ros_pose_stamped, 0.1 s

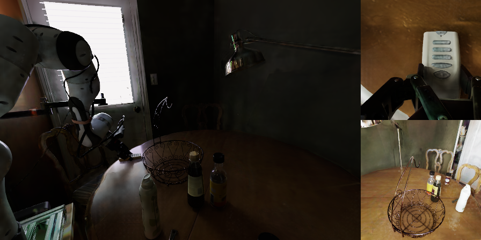R 398 456 17, 61 -12 -79, -27 -96 -7, 49. Camera 233 -406 466, 51 82 -27, 84 -54 -5
pose: {position: {x: 0.3976, y: 0.4564, z: 0.0166}, orientation: {x: 0.934, y: -0.142, z: 0.327, w: 0.012}}
gripper: {position: 0.0488}

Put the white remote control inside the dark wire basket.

pose: {position: {x: 0.3978, y: 0.4556, z: 0.0189}, orientation: {x: 0.935, y: -0.139, z: 0.326, w: 0.011}}
gripper: {position: 0.0085}
